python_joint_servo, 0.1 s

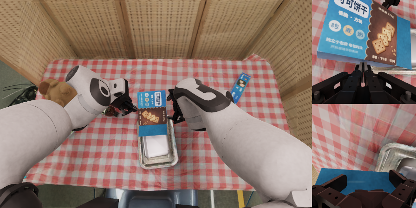R joints -4 21 14 -128 67 147 -25, 551 -73 103, 16 60 -78, -90 -24 -37, 85. L joints -11 18 4 -126 -50 134 62, 528 87 119, -4 -54 -84, -96 -20 18, 2. Camera 267 -36 884, 36 2 -93, 8 -100 0
right.servo_j([-0.061, 0.366, 0.252, -2.239, 1.164, 2.570, -0.444])
right.gripper.move(0.085)
left.servo_j([-0.197, 0.317, 0.064, -2.201, -0.880, 2.334, 1.077])
left.gripper.move(0.002)

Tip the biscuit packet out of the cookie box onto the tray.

right.servo_j([-0.001, 0.457, 0.240, -2.128, 1.040, 2.528, -0.287])
left.servo_j([-0.207, 0.387, 0.041, -2.083, -0.871, 2.231, 1.010])
left.gripper.move(0.000)
